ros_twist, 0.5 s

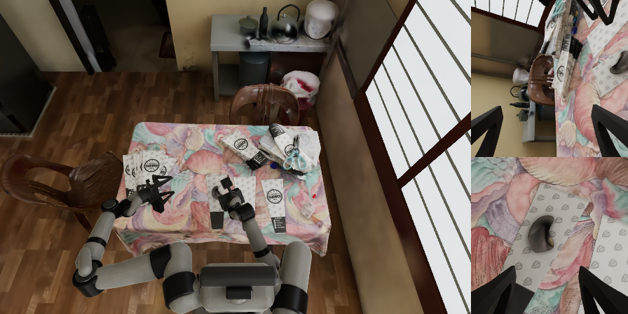R 443 34 121, 62 34 -71, 47 -88 -1, 58. L 425 266 256, 50 -84 -21, -37 1 -93, 79. Camera -117 24 1318, 54 -3 -84, -1 -100 2

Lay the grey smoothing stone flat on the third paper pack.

right_twist: {linear: {x: 0.001, y: 0.000, z: 0.000}, angular: {x: 0.00, y: 0.00, z: 0.00}}
right_gripper: {position: 0.058}
left_twist: {linear: {x: 0.000, y: 0.000, z: 0.000}, angular: {x: 0.00, y: 0.00, z: 0.00}}
left_gripper: {position: 0.080}
